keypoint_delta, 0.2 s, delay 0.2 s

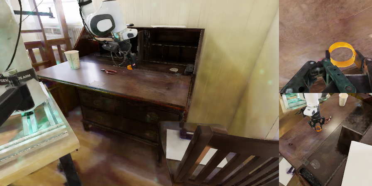R -49 245 809, 26 95 19, -61 1 79, 48. Camera 294, 0 47 88, 100 -1 0

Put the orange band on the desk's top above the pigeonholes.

R506361539471502538518501472
